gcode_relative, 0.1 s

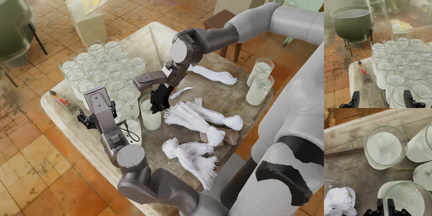R 412 158 171, 12 46 -88, 97 -26 0, 7. L 470 338 318, 93 -24 -28, -26 -97 -3, 70. Camera 66 468 857, 40 -41 -82, -72 -70 0

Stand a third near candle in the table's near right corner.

T1 G91 G1 X-2.6 Y-3.1 Z10.4 A0.1 B0.5 C0.0 S0.0
